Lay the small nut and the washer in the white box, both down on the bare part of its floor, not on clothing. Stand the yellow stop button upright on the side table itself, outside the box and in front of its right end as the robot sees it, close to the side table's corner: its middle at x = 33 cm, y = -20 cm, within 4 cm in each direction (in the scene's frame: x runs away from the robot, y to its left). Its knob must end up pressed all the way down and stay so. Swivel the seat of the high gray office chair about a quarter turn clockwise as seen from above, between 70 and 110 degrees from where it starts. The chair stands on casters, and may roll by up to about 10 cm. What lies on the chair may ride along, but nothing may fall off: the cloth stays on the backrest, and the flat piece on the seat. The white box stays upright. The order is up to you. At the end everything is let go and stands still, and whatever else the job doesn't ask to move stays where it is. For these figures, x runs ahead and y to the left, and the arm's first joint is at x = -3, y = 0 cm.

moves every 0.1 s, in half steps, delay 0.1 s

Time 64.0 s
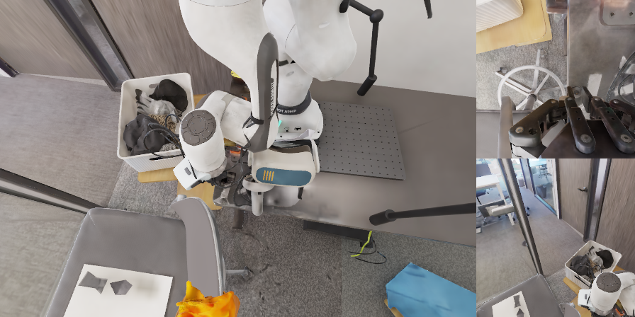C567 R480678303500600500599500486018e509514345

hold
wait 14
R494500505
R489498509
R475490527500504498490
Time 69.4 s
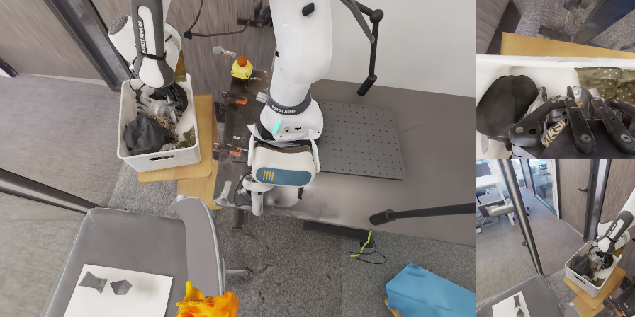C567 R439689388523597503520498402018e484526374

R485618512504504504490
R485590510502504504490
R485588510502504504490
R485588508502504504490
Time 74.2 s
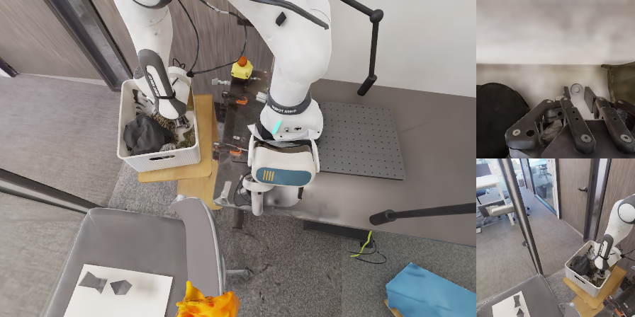C567 R438725389522597503518499402028e462555377

R496498500
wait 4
R500492500
R500484500
R500456500
R500432500
R502396500
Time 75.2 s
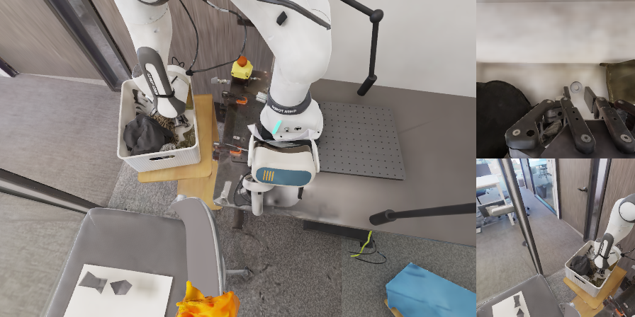C567 R437721389522597503518499402028e465551377

R504370500
R506346499
R508332499
R514330495
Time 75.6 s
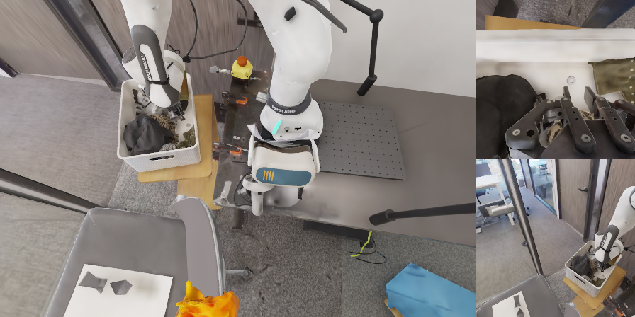C567 R436703389523597503517499401028e474538376

R519332492502500500500
R540346476502502498500
R556362460502506496500
R569396447501508494500
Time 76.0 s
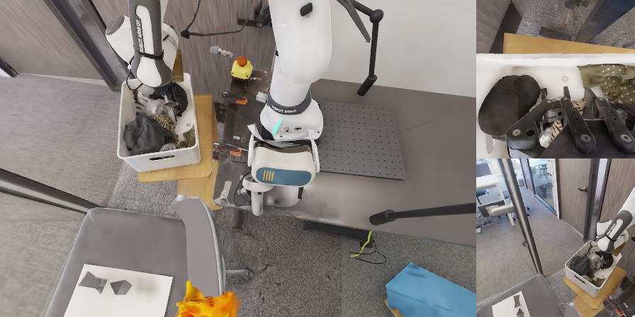C567 R440680388525597503517499401028e490522374

R576424438501510494500
R576444434501510494500
R555466450502508496500
R553476450502510496500
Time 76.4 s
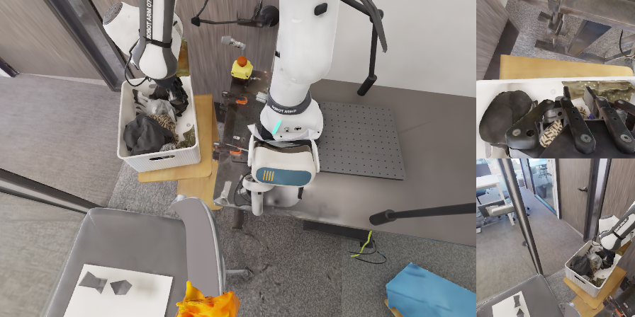C567 R451671380530595503513499401028e503514370

R557480448502510496500
R564482439501512494500
R549484447500510496500
R551484445500510496500
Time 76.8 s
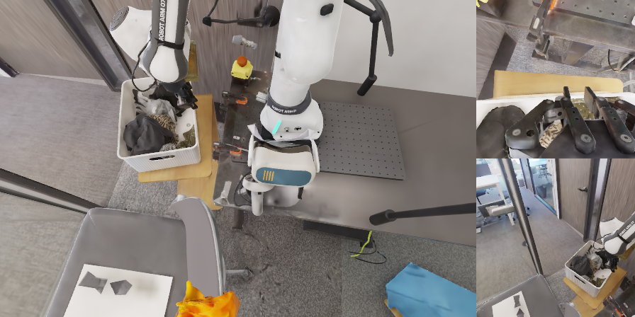C567 R461669374534594504511500401028e509512369

R556486440498512496500
R565488433500514496500
R550488443498512498500
R554490440500512498500
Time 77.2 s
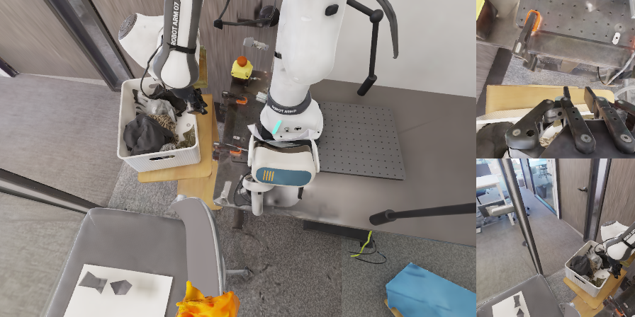C567 R471668367538592503507500400028e514510367

R556490440498512496500
R563492433498512496500
R567498431498512496500
R564504435500510498500
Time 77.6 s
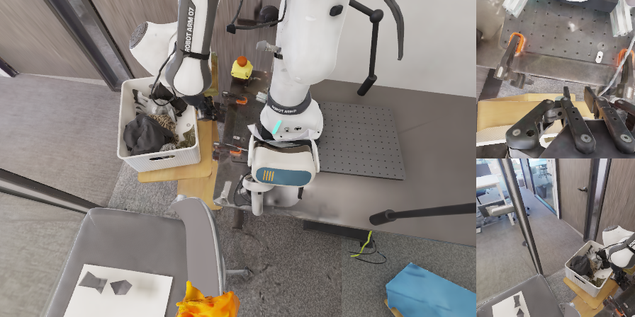C567 R481668360542591502504500400028e519509365

R554506442500510500500
R533506454498508502500
R520510460499508506500
R510512465497506508500
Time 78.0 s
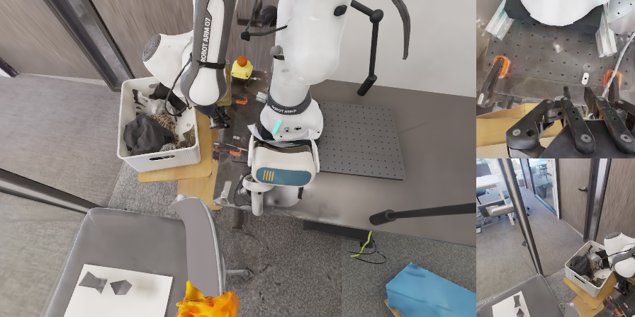C567 R490669355545589502502501400028e522508364

R509514467497506508500
R507514469499506508500
R503512472499506508500
R497510474499506506500
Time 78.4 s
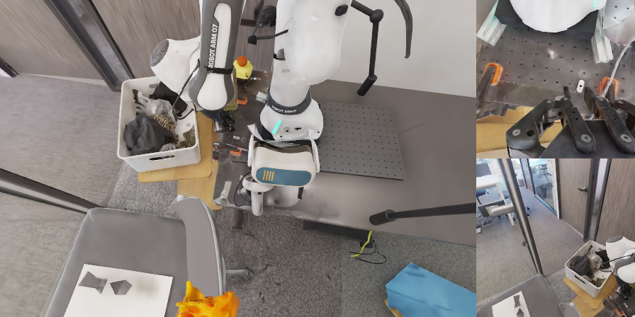C567 R494670352545589502502501400028e522508363

R497510474499506506500
R495510474499506506500
R497512472499506506500
R493510475499506506500
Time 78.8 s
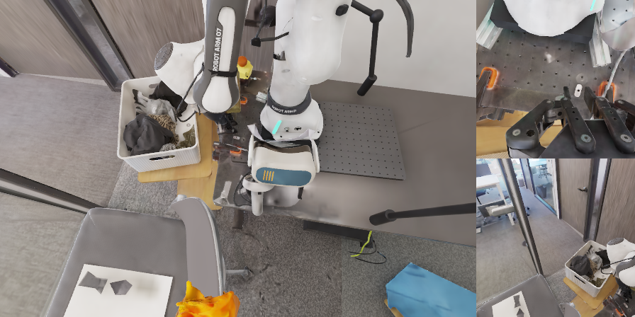C567 R496671351545589502502501400028e522508362

R490510479497506506500
R486508481497504506500
R484508484497504506500
R484506484499504506500
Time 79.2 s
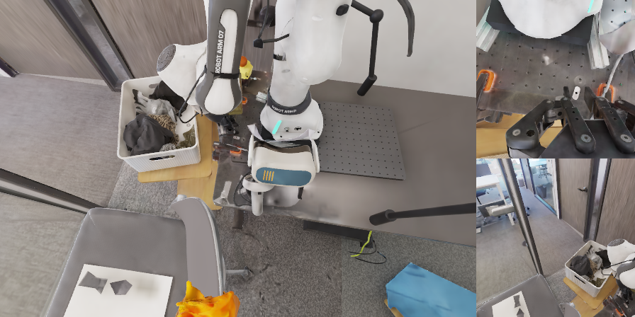C567 R497671351545590501501501400028e522508362

R484506484499504506500
R486506485498504504500
R491506489
R495504494
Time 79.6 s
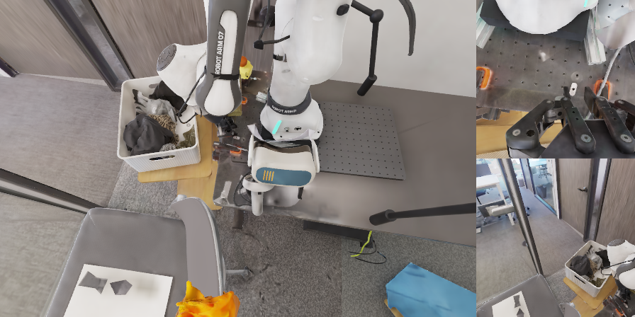C567 R495672349542591500500500400028e522508362

R498504498
hold
hold
hold
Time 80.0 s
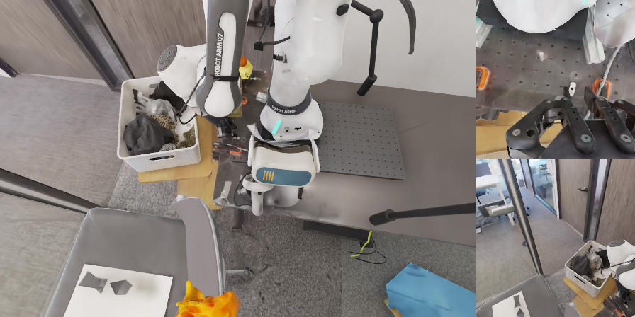C567 R495672349542591500499500400028e521508362

R496498498
hold
hold
hold
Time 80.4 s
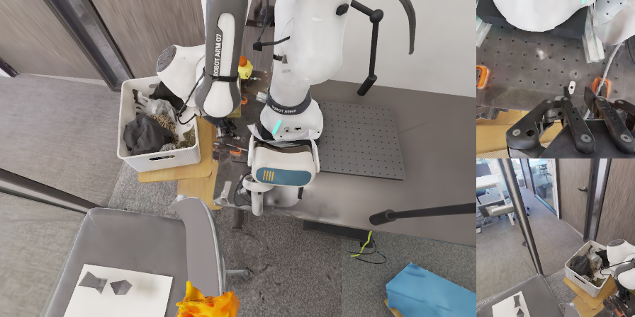C567 R494672348542591500499500400028e521508362

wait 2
R506504501
R508508501
R512518501
R516526500
R516532500
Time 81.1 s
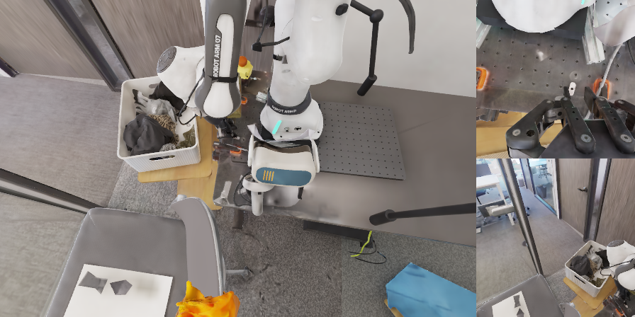C567 R495674348543590500499500400028e519509361

R518532502
R518530502
R516526502
R514522503
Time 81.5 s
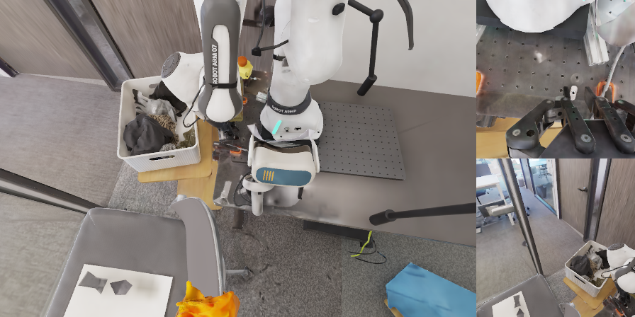C567 R497678348543590500498501400028e513510360

R512518501
R508512501
R506510501
R504508504
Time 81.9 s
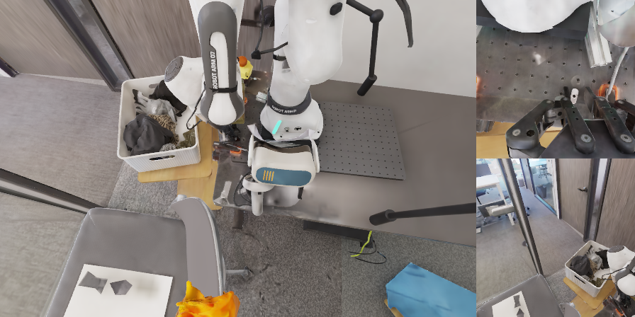C567 R498679348543590500497501400028e510511359

R504506504
R502506502
R502506502
R502508502
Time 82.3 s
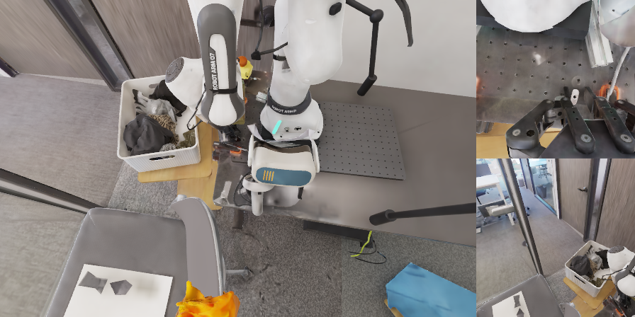C567 R498680348543590500497501400028e509512359

R502508502
R502508502
R502506502
R502504502
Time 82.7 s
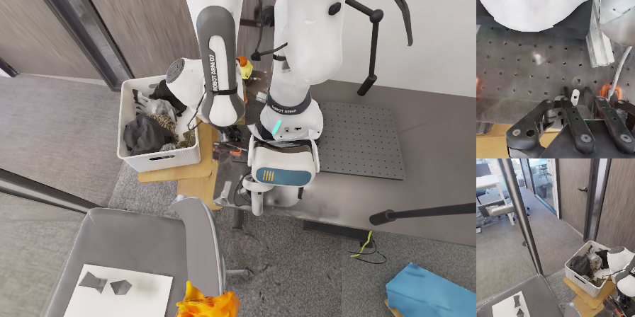C567 R498681348543590500497501400028e508512359

R500502502496496504500
R500502502496496504500
hold
R504502504
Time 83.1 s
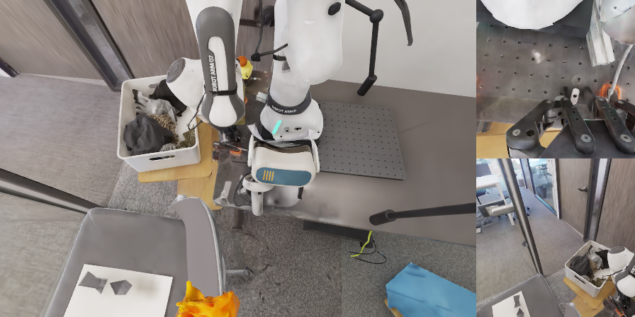C567 R498681348542591499498500400028e508512359

R504500502
hold
hold
hold
